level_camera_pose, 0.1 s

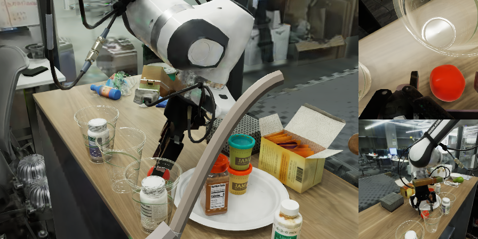R -45 428 699, -42 91 -1, 0 1 100, 63. Camera 472, 0 42 91, 100 0 0
R489607425458591499500501600063

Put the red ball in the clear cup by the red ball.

R490609426460591500500500600062
